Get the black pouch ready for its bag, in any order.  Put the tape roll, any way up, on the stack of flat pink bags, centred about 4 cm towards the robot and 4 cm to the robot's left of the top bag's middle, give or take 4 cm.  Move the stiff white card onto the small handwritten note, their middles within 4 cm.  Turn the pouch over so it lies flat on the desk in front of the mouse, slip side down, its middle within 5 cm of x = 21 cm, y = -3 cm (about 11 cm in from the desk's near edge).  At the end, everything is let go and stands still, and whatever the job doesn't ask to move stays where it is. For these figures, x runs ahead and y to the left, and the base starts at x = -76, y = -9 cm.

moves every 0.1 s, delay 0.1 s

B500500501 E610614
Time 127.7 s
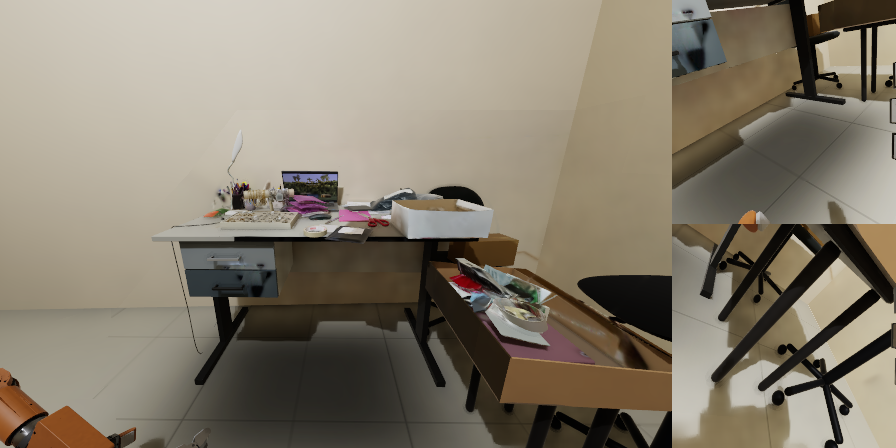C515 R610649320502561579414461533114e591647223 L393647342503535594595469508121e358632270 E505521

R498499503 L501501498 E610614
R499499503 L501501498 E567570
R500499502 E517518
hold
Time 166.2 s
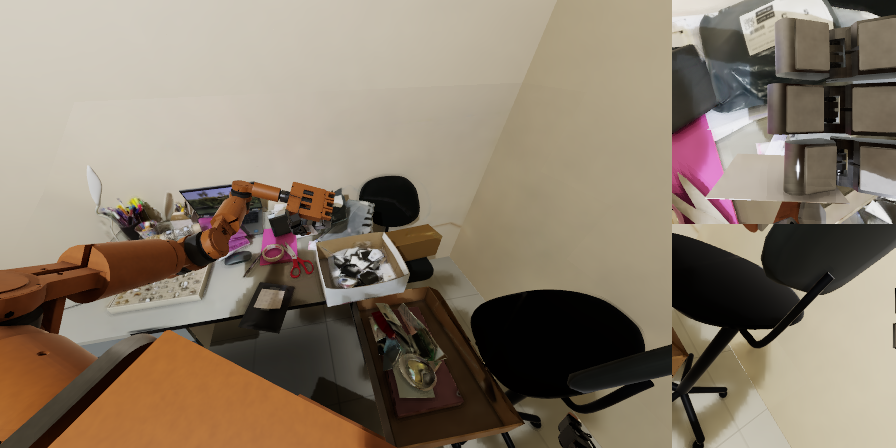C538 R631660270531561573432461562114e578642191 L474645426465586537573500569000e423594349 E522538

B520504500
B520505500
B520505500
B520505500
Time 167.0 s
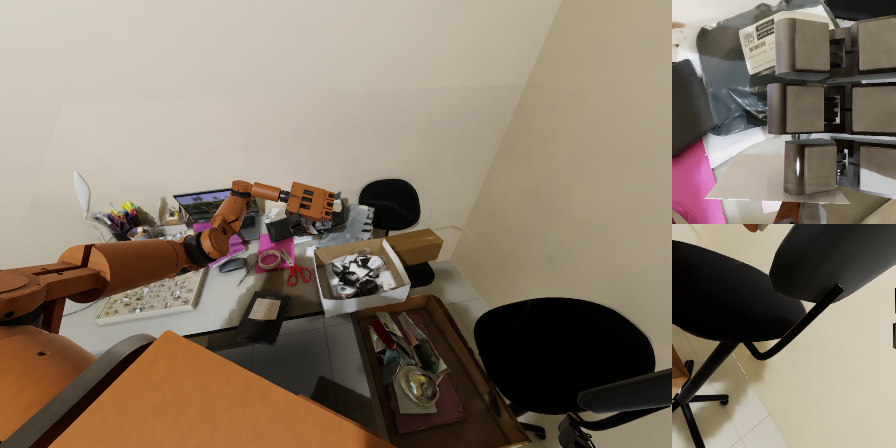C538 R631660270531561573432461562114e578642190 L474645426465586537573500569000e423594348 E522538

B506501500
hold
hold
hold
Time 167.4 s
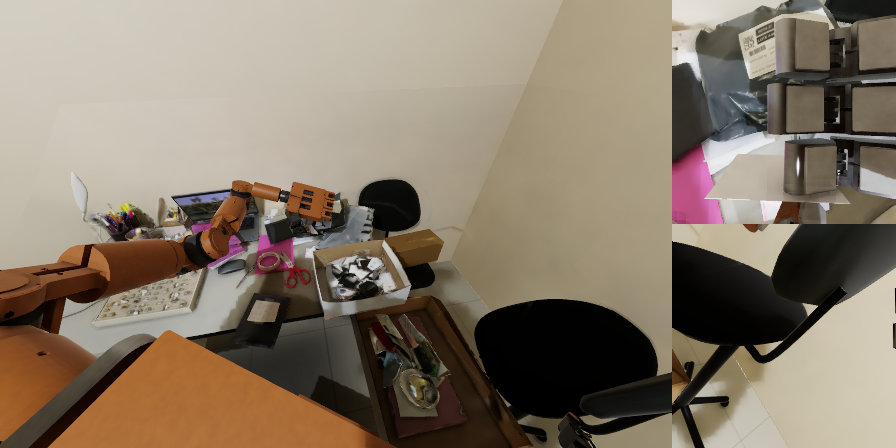C538 R631660270531561573432461562114e578642191 L474645426465586537573500569000e424594348 E522538

hold
L504508500501500499500
L508516500502499498500
L512525499
L514532499501499498500
L510526500
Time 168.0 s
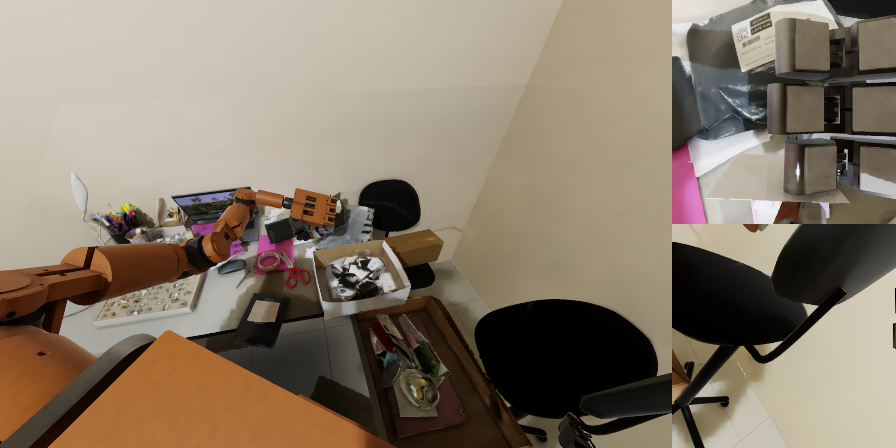C538 R631660270531561573432461562114e578642191 L478654427467586539572496569000e424596348 E522538

L506519499
L504513500
L503511501
L502506501
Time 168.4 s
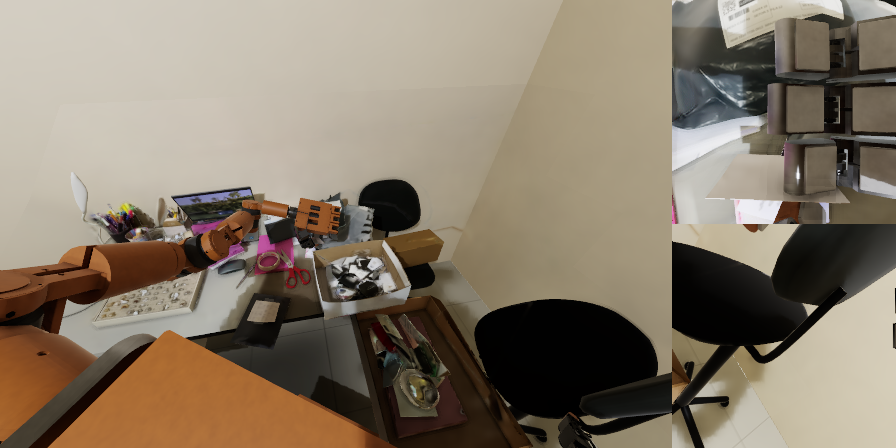C538 R631660270531561573432461562114e578642191 L481661426467586539572496569000e423594348 E522538

hold
Le501503498
Le501504498
hold
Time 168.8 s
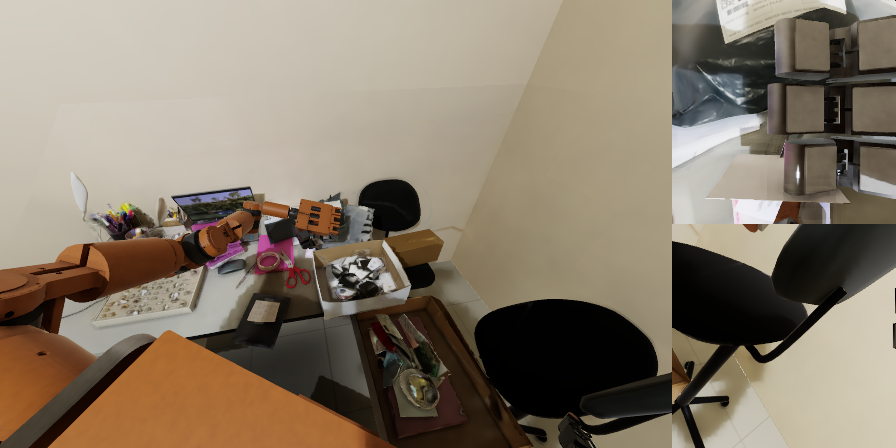C538 R631660270531561573432461562114e578642191 L480661427467586539571496570000e423593349 E522538

hold
hold
hold
L498501499501500500514e501505497
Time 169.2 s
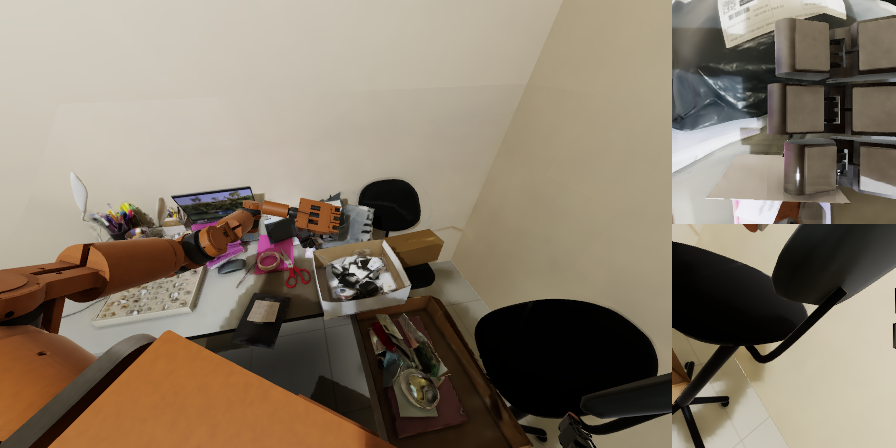C538 R631660270531561573432461562114e578642191 L480661427467586539571496570000e423593349 E522538

L496501500501500500507e500506498
L497501499
L497500500
L496500500500500500506
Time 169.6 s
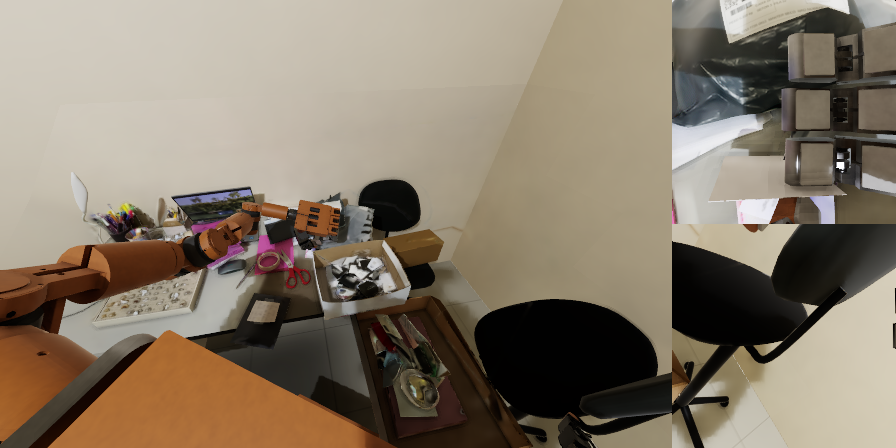C538 R631660270531561573432461562114e578642191 L479662426467586539572496570004e422594349 E522538

L497500500500500500509
L498500500500500500507
L498499500500500500508
L499499500500500500514
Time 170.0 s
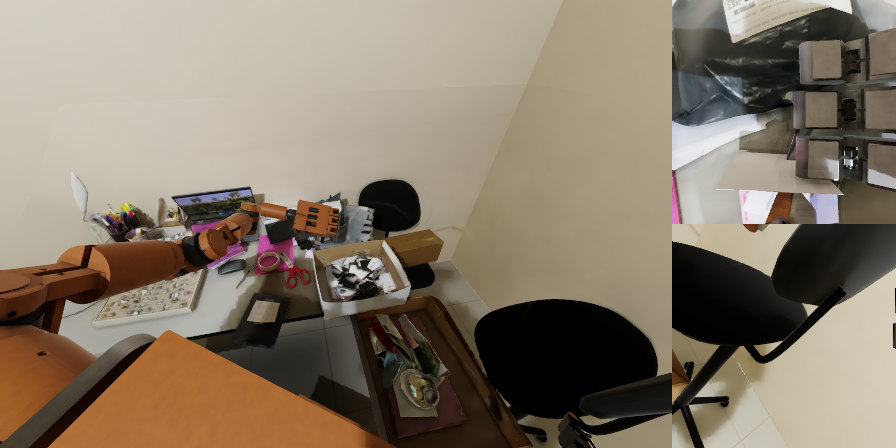C538 R631660270531561573432461562114e578642191 L478663426467586539572496569016e422595348 E522538

L500498500500500500517
L494498491500500500508
L487499483500500500505
L485493480
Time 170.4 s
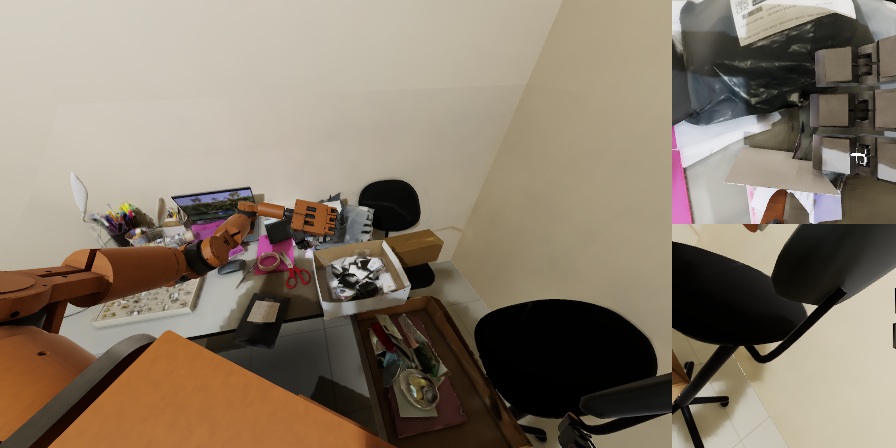C538 R631660270531561573432461562114e578642191 L475661424467586539571495570037e423601345 E522538

L483482482500501500505
L482472486
L482468486
L485474488
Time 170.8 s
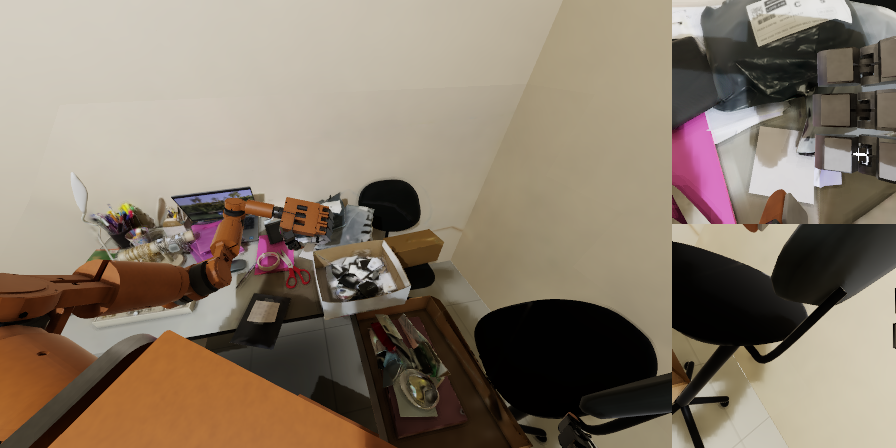C538 R631660270531561573432461562114e578642191 L467651417467586539572496570041e424610339 E522538

L489481491
L494490495
L498497499
hold
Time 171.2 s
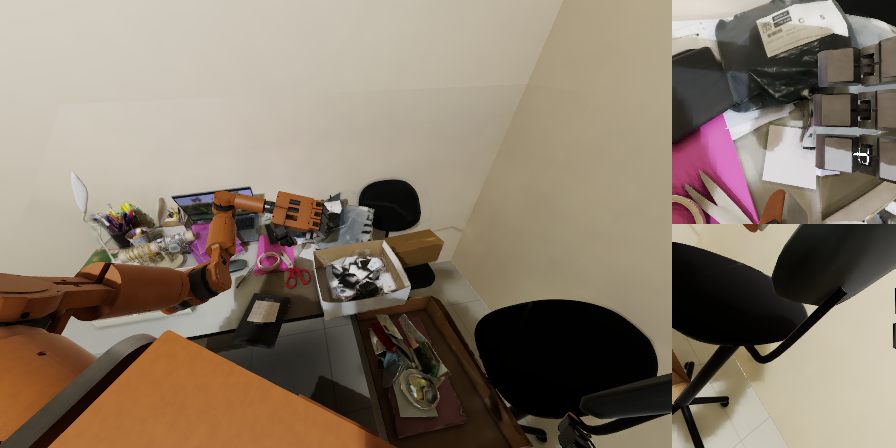C538 R631660270531561573432461562114e578642191 L464646415467586539572496569041e425613336 E522538

hold
L498498491501496498500
L495497483503493496500
L492499469506489493507
L488499459507485491507
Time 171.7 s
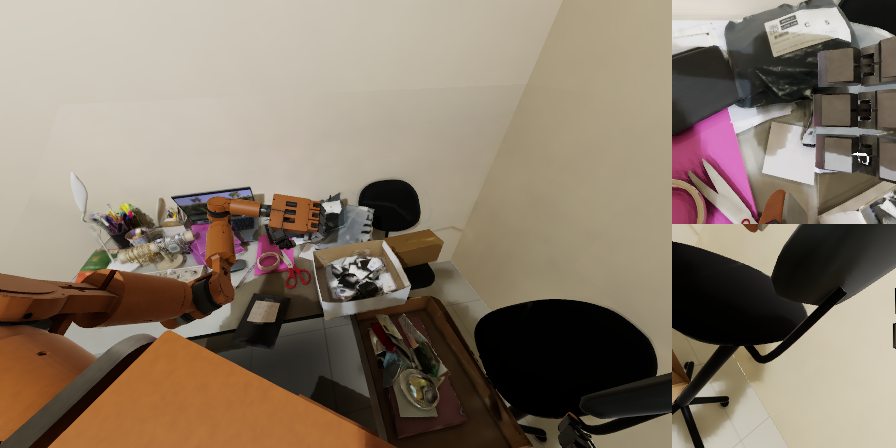C538 R631660270531561573432461562114e578642191 L462645408468586541564488576047e429620326 E522538

L487503452507484489500
L486504450508484489506
L486507448507484490506
L485508448507485490500e509520416
